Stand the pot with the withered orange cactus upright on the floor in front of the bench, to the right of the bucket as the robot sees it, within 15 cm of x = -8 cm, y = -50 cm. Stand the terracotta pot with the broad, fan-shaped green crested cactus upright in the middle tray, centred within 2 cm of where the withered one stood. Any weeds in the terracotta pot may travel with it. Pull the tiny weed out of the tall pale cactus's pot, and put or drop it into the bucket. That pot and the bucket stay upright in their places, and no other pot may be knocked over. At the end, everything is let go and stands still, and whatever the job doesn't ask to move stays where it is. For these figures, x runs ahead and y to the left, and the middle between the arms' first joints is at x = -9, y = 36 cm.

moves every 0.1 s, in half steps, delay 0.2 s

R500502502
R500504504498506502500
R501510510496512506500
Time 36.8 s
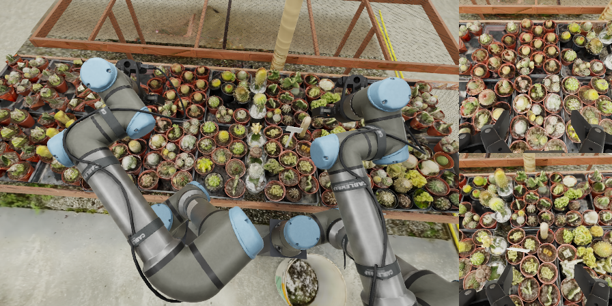C563 R591661373502588548600501494087 L427662384503587549600500495087

R503518514495520510500
R504524520493526513500
R506530524491534515500
R506536528487540517500
R509540531487544519500
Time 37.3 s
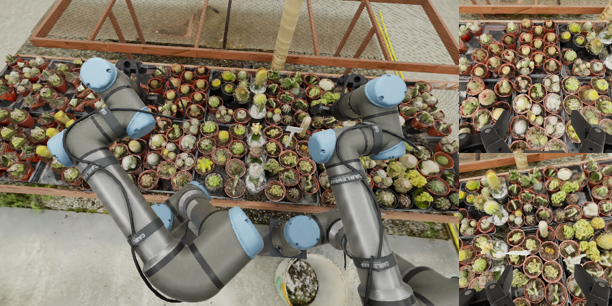C563 R591665375503589545598506481087 L427662384503587549600500495087

R511544533488548521500
R513552535486554521500
R515556535486560521500
R517560535484562521500
R519564535484564521500
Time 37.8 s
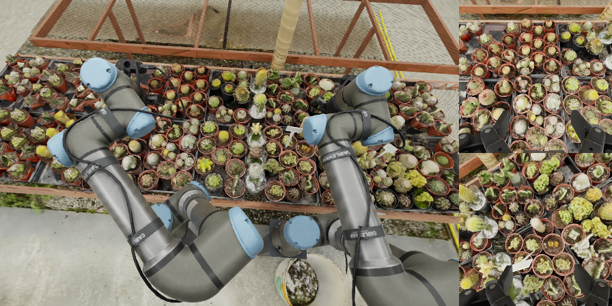C563 R594675382503594534582516446087 L427662384503587549600500495087

R523570532482568522500
R523572532481570520500
R524574530481572520500
R526576530481572518500
R528578526481572516500
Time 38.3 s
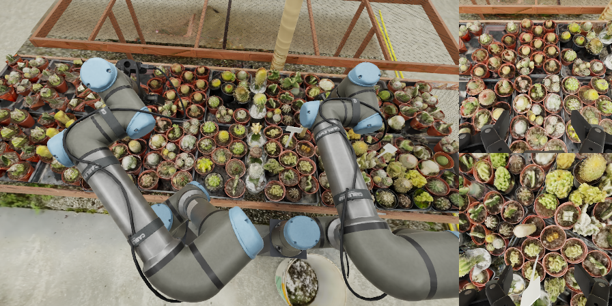C563 R598689389502598520546517413087 L427662384503587549600500495087

R528580522481572514500
R528578518481570514500
R527578516481568512500
R527574514481566510500
R527574512481564508500
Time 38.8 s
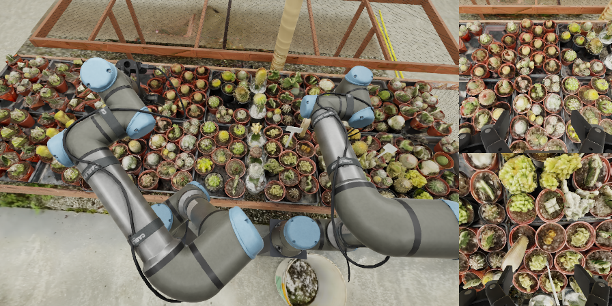C563 R605709394496600504485504401087 L427662384503587549600500495087

R525568510483560507500
R523564506485554507500
R520556504484548505500
R518550503486542503500
R516544503488536503500
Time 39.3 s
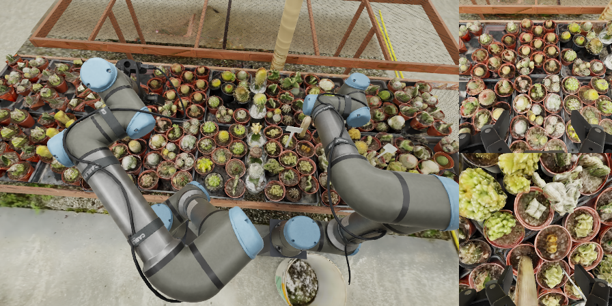C563 R611724396490599493443488419087 L427662384503587549600500495087

R512536501490530503500
R510528499492522503500
R504516500496512500500
R502506500
hold
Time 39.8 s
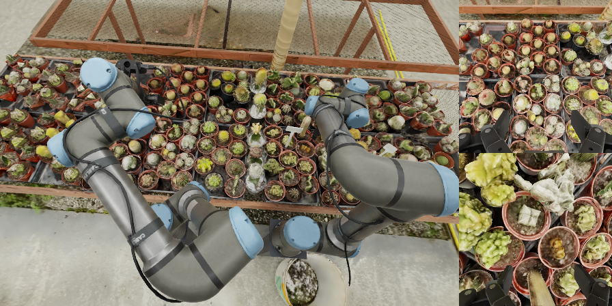C563 R614733396485598488425481436087 L427662384503587549600500495087

hold
hold
hold
R498512500500500500460
R498524498500502500460
R496534496500502500460
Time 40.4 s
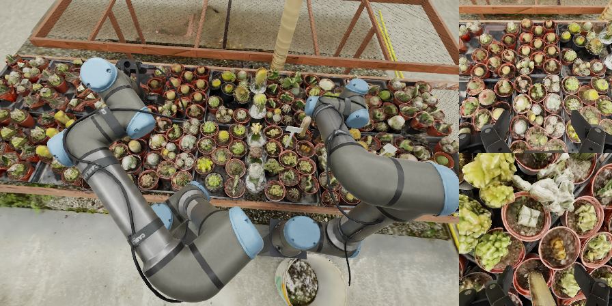C563 R614733396485598488424481437087 L427662384503587549600500495087

R496534494498502500460
R496522496498500500468
R496520498500500500475
R498518498500500500491
R498524496
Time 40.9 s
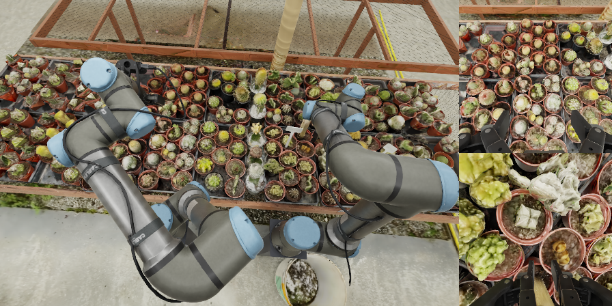C563 R613739395485598488424481438024 L427662384503587549600500495087

R498522496
R496522498
R496518498
R498514498
R498512498
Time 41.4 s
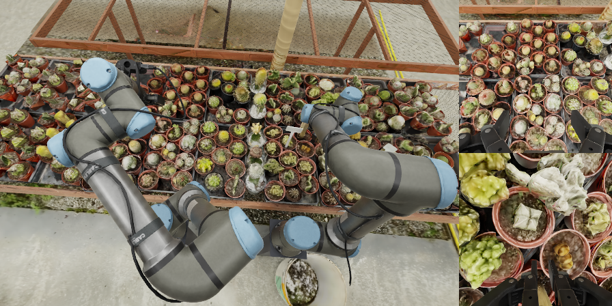C563 R613743395485598488424481438020 L427662384503587549600500495087

R498514498
R498514498
R498512498
R498510498
R498510498
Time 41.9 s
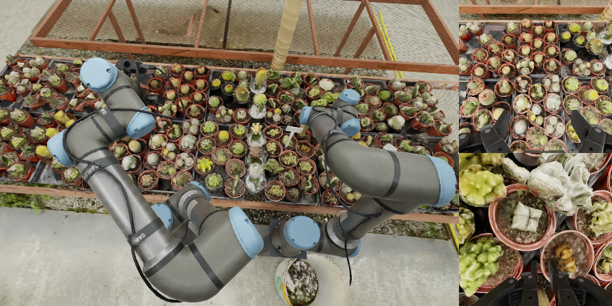C563 R612746394485598488424481438020 L427662384503587549600500495087

R498510498
R498508500
R498508498
R498508498
R498508498
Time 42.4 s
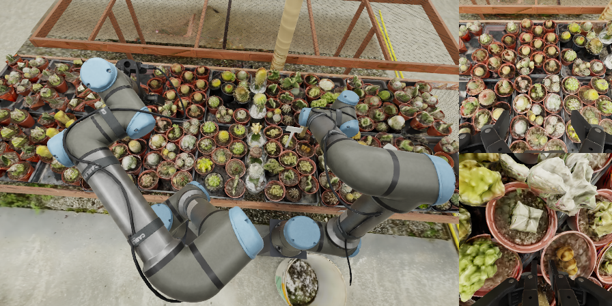C563 R612748394486598488424481438020 L427662384503587549600500495087

R498506500
R500506500
R500508500
R500508498
R498508498
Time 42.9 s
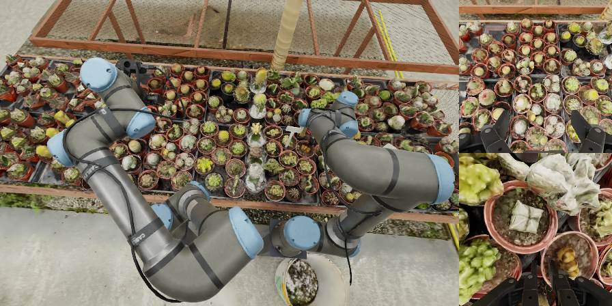C563 R612749394486598488424481438020 L427662384503587549600500495087

R498506498
R498506500
R500504498500502500480
R500502498500502500480
R500502498500502500482
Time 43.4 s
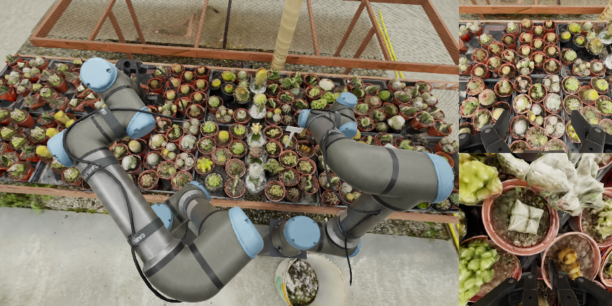C563 R612750394486598488424481438019 L427662384503587549600500495087

R500500500500500500493
R500500500500500500493
R500500500500500500493
R500478500
R500456500
R502418500
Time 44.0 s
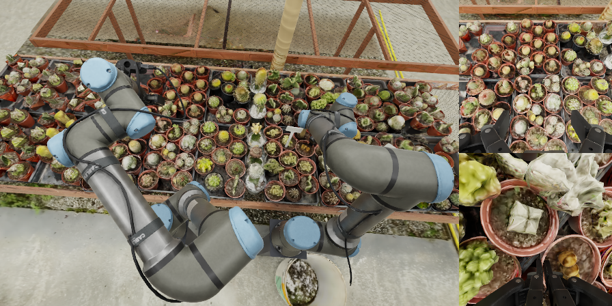C563 R612750394485598488423481439006 L427662384503587549600500495087

R504398500
R516382495
R525384488
R542390477
R552396470
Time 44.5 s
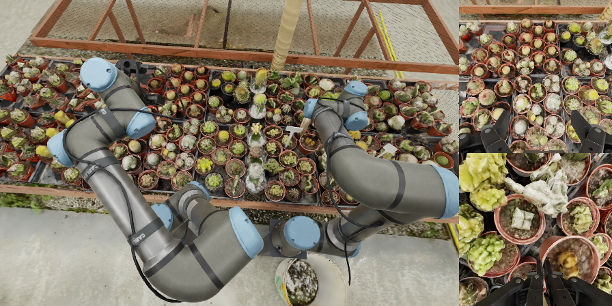C563 R613731393485598487423481439006 L427662384503587549600500495087

R562400467
R562402467
R550420472
R538438477
R519468488
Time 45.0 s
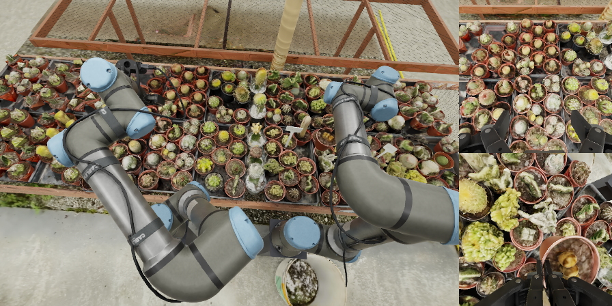C563 R624711387485598487423481439006 L427662384503587549600500495087

R510484495
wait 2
R508498499500502500494
R529498492500510500494
R565500479500520500494
R599502462500532500494
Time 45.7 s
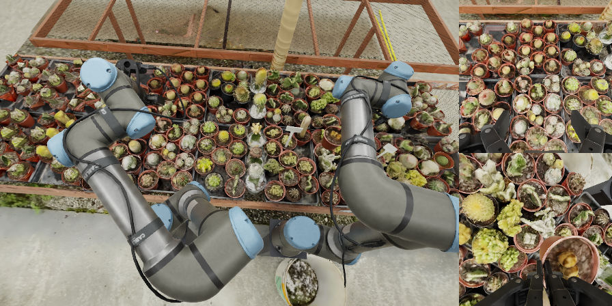C563 R628703384485598488423481439006 L427662384503587549600500495087

R630504445500540500494
R652504424500550500494
R673506400500558500494
R682506373502564500494
R686508347502568500494
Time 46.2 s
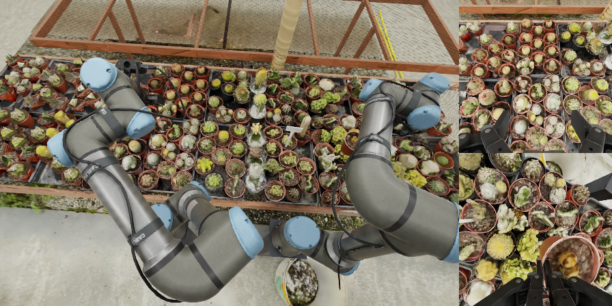C563 R655703372483598492409481463006 L427662384503587549600500495087

R684510319500570500494
R674510295500572502494
R658510273500572502494
R637512256500572500494
R614514250500570500494
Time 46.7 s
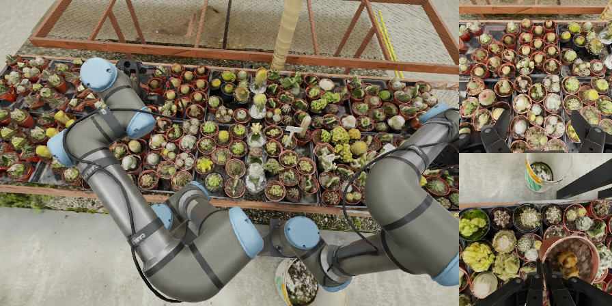C563 R692705339482598502402481510006 L427662384503587549600500495087

R588514250500568500494
R563512258500562500494
R540512276500556500494
R524512301500548500494
R511510337500540500494
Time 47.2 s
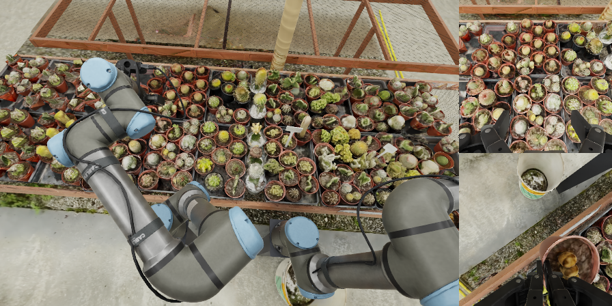C563 R716707284485598511421481559006 L427662384503587549600500495087

R504508377500530500494
R500506424500518500494
R501504466500508500494
R501502492
hold
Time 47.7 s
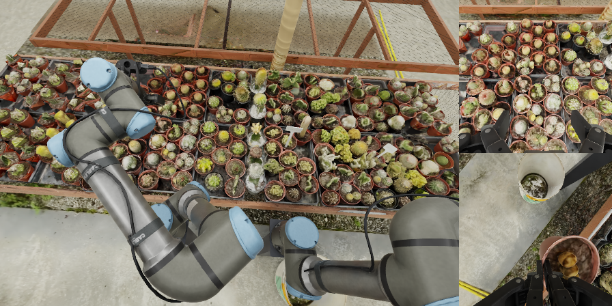C563 R718709248489598515441481579006 L427662384503587549600500495087

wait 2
R506508500
R522526500
R548554498
R572586496
R592618495
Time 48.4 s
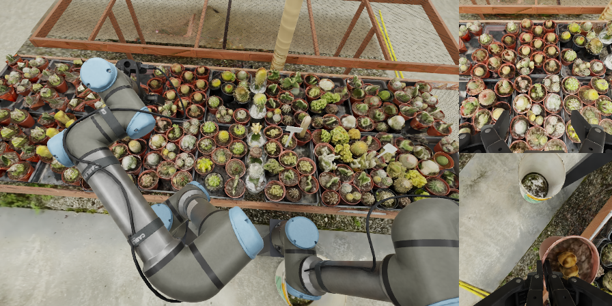C563 R721712248489598515442481579006 L427662384503587549600500495087

R604652496
R612684495
R610714495
R604742494
R592770495
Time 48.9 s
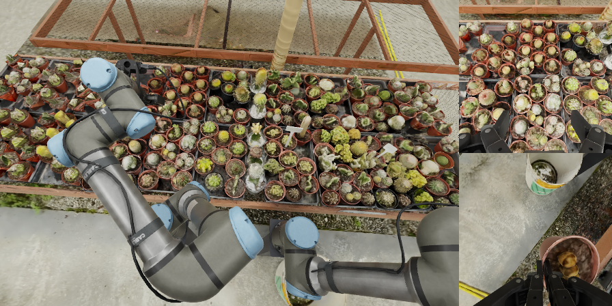C563 R740738247489598515442482579006 L427662384503587549600500495087

R574792496
R550810498
R522702498
R504708500
R490730501
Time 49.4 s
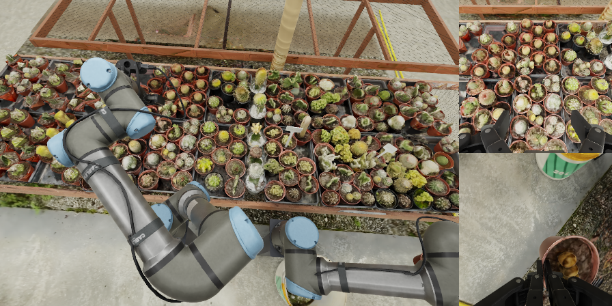C563 R760804246489598515442481579006 L427662384503587549600500495087

R488708501
R470704500
R454716502
R456696502
R442682503
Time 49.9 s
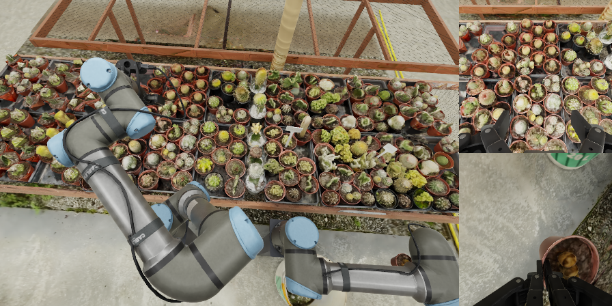C563 R758848246489598515442482579006 L427662384503587549600500495087

R430686504
R396744506
R390714505
R396678506
R408642505
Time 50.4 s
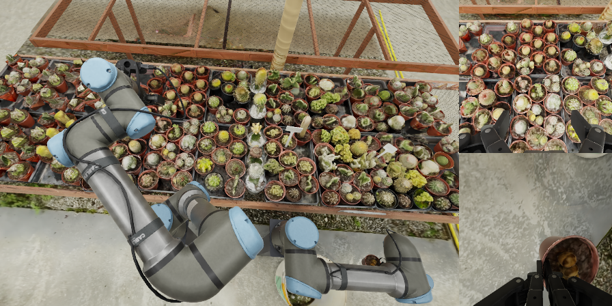C563 R741896247489598515442482579006 L427662384503587549600500495087

R428602504
R454562502
R480526502
R494508500
hold
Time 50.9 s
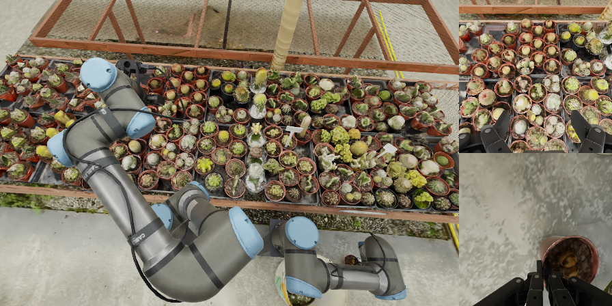C563 R725921247489598515442481579006 L427662384503587549600500495087

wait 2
R498502500
R498504500
R500506500
R500506500
R500506500
R498506500
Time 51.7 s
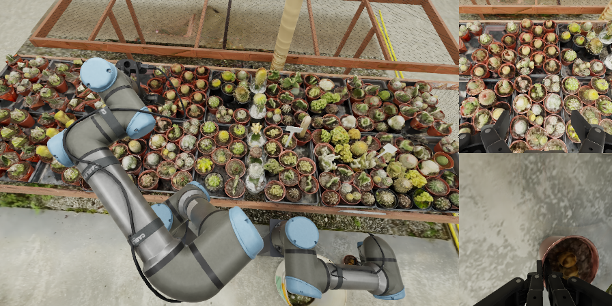C563 R725922248489598515442481579006 L427662384503587549600500495087

R500506500
R500506500
hold
R500504500
R500504500
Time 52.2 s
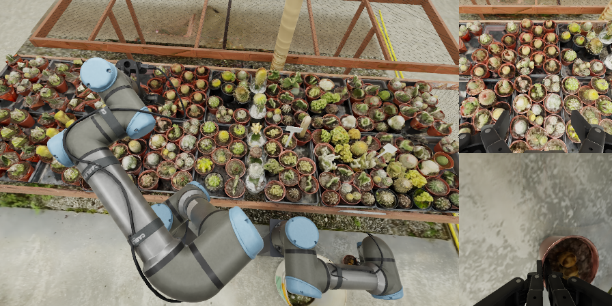C563 R725924248489598515442481579006 L427662384503587549600500495087

R500506500
R500506500
R500506500
R500506500
R500500500
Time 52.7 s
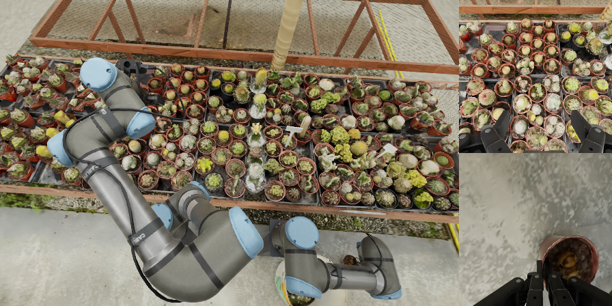C563 R725925247489598515442481579006 L427662384503587549600500495087

R500500500
hold
R504498500
hold
hold
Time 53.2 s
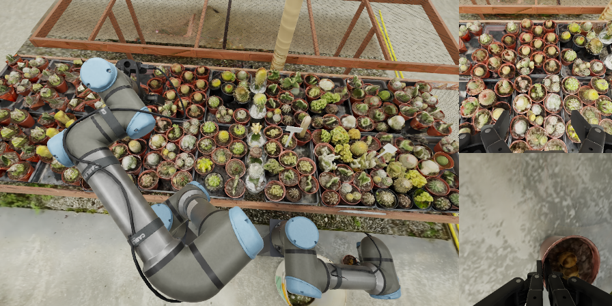C563 R725925247489598515442481579006 L427662384503587549600500495087

R500498500500500500514
R500498500500500500512
R502498500500500500512
R504498500
R506468496
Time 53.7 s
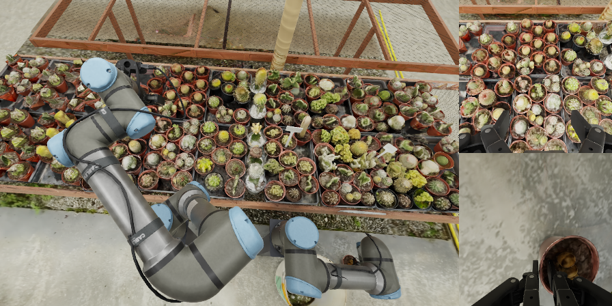C563 R725925248489598515442481579017 L427662384503587549600500495087

R505438492
R507394489500490498500
R505376492500482496500
R500362496498472496500
R500360498498470496500
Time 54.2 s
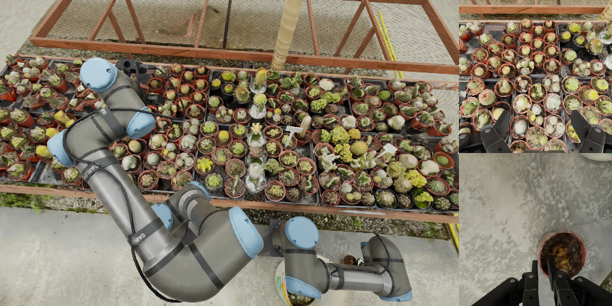C563 R726913246489598515439482577018 L427662384503587549600500495087

R498362500498466496500
R496362500500464496500
R496362500500464496500
R496362500498464496500
R496362502498464496500
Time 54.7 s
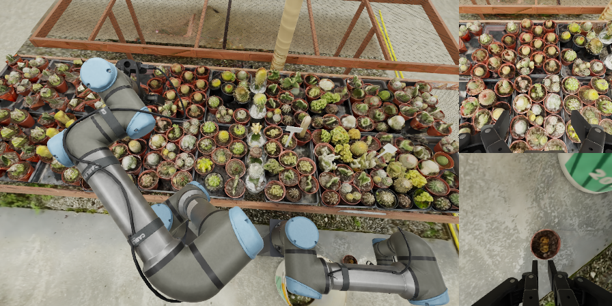C563 R725882246488599511422484560018 L427662384503587549600500495087

R494362502498464496500
R496362502500464496500
R494362500498464496500
R496364500498462496500
R494362500498462496500
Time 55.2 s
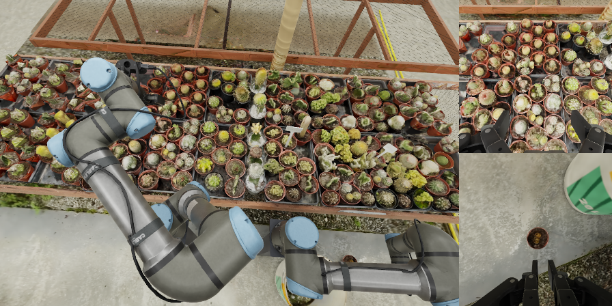C563 R724851246489599506408488536018 L427662384503587549600500495087

R494364502498464496500
R490362505498464496500
R489364511498464496500
R487364515498462496500
R484366521498462496500
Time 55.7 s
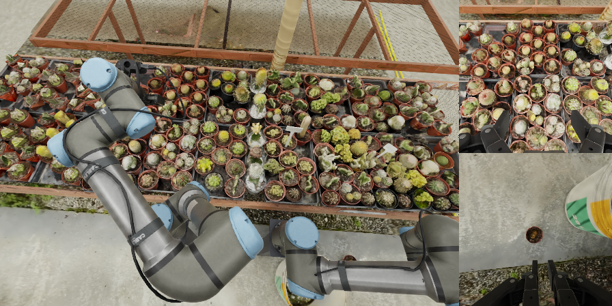C563 R723824246491600502401491511018 L427662384503587549600500495087

R480366526498462496500
R477368534498462496500
R473372538498462494500
R469374545498462494500
R468376547497462492500
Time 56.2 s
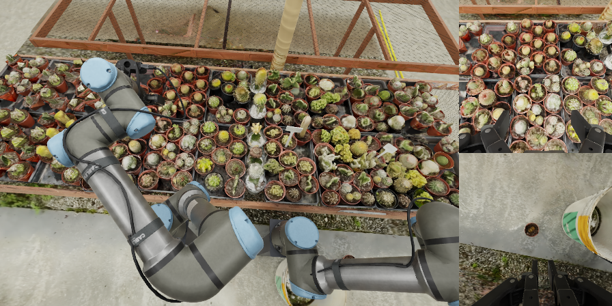C563 R718790252494600498402494479018 L427662384503587549600500495087

R464380555495460492500
R462382557495460492500
R459386563496460494500
R459388567495460492500
R456392572495458492500
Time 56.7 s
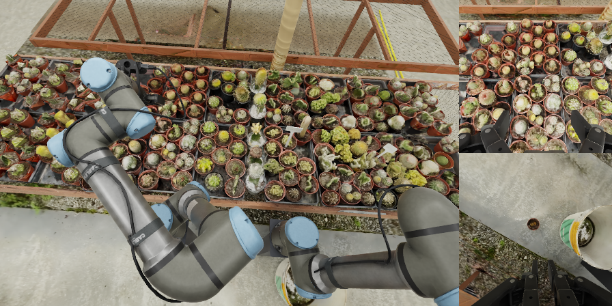C563 R711763264501600494413498451018 L427662384503587549600500495087

R456394572495458492500
R453394570495458492500
R455394570495458492500
R455392570495458492500
R456392572495460492500
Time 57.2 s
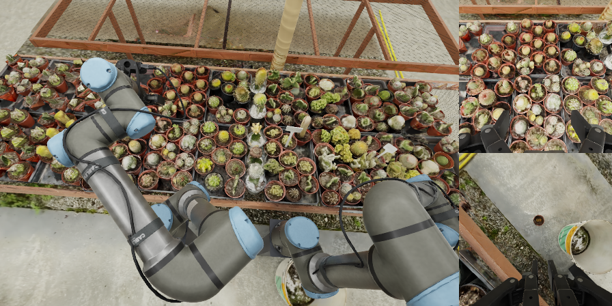C563 R701738279509599493433501425018 L427662384503587549600500495087

R456390572497460492500
R456390574497460492500
R458392572497458492500
R458392574495460490500
R458392572495460490500
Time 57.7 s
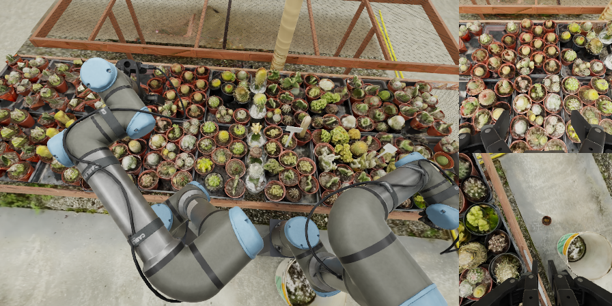C563 R691714295517598494460502408018 L427662384503587549600500495087

R456390572495462492500
R463406561498466494500
R468420553498472494500
R482456530498484496500
R493480515498494498500
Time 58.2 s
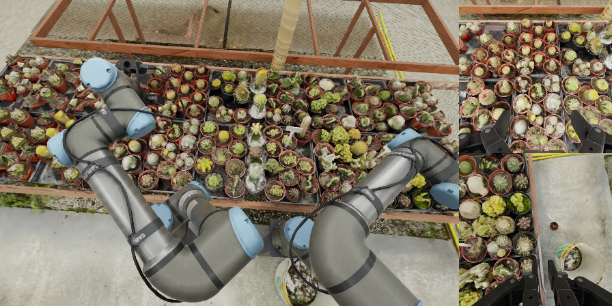C563 R682691311525597497488500401018 L427662384503587549600500495087

hold
hold
hold
hold
R499504508502496500500
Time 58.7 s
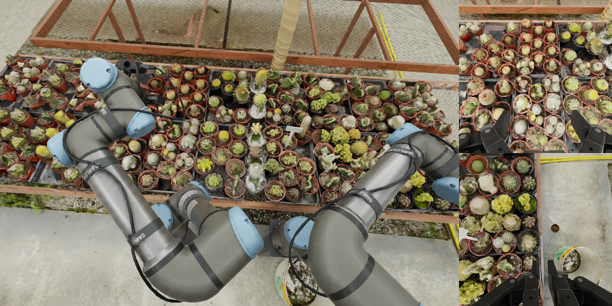C563 R680687313526597498493500400018 L427662384503587549600500495087

R497518534502486500500
R492536573504470500500
R481556612506454498500
R465572641510440497500
R447584665512428495500
R426592676511420493500
R400596681511412491500
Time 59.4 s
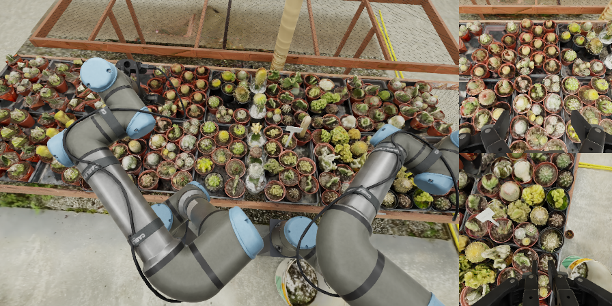C563 R678695331527596508518503402018 L427662384503587549600500495087

R375596672513408489500
R354594660515406489500
R338588637517408487500
R331578614517410487500
R328568588517414487500
